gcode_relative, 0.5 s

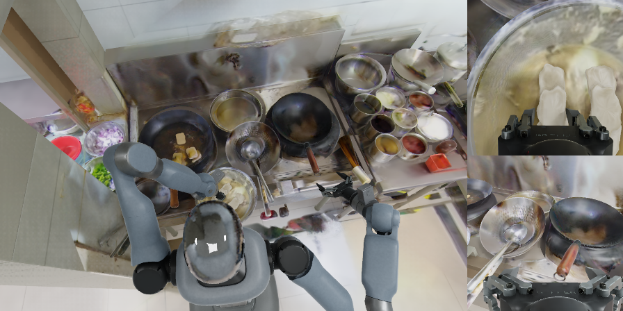R 309 -465 294, 77 28 -58, 36 -93 4, 103. L 358 8 93, 19 -16 -97, -73 -68 -3, 50. Camera -86 -47 1329, 47 -3 -88, -10 -99 -2

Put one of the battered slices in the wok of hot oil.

T2 G91 G1 X1.2 Y-1.0 Z0.4 A-0.1 B-0.3 C0.0 S33.7
